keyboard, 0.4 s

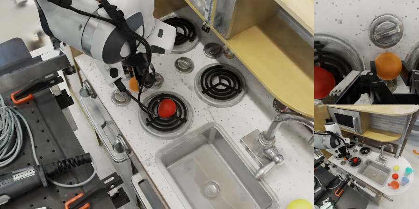R -48 796 542, 0 100 0, -52 -1 85, 41. Camera 825, 0 86 51, 100 0 0

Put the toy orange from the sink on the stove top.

> x34
